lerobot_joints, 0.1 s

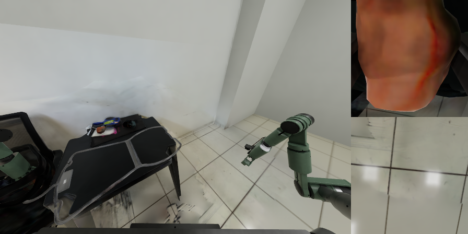R joints 127 -60 -73 -118 45 140 -17, 507 -449 -4, 29 1 -96, 64 -75 19, 75. L joints -28 -22 43 -97 -92 78 -133, 393 803 -74, -6 -6 -100, 74 66 -8, 57. Torso joints 321. Base. Camera 97 -2 536, 87 0 -50, 1 -100 0
{"right_j1.pos": 126.6, "right_j2.pos": -60.0, "right_j3.pos": -72.7, "right_j4.pos": -117.9, "right_j5.pos": 44.5, "right_j6.pos": 139.6, "right_j7.pos": -16.9, "right_grip.pos": 100, "left_j1.pos": -28.4, "left_j2.pos": -21.7, "left_j3.pos": 42.9, "left_j4.pos": -97.0, "left_j5.pos": -92.2, "left_j6.pos": 78.3, "left_j7.pos": -133.0, "left_grip.pos": 76, "t1.pos": 321.0, "forward.pos": 0.0, "left.pos": 0.0, "turn_left.pos": 0.0}

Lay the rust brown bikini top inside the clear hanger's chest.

{"right_j1.pos": 126.6, "right_j2.pos": -60.0, "right_j3.pos": -72.7, "right_j4.pos": -117.9, "right_j5.pos": 44.5, "right_j6.pos": 139.6, "right_j7.pos": -16.9, "right_grip.pos": 100, "left_j1.pos": -28.4, "left_j2.pos": -21.7, "left_j3.pos": 42.2, "left_j4.pos": -97.0, "left_j5.pos": -92.2, "left_j6.pos": 78.9, "left_j7.pos": -133.0, "left_grip.pos": 68, "t1.pos": 321.0, "forward.pos": 0.0, "left.pos": 0.0, "turn_left.pos": 0.0}
